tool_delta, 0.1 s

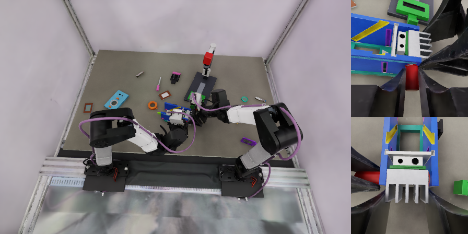R 92 818 454, -82 53 21, 28 4 96, 50. L 57 806 415, 35 26 90, 92 -28 -27, 19. Camera 869, 1 87 49, 100 -2 0

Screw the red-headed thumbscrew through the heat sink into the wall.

R500500500500501500486 L499503497508499541495
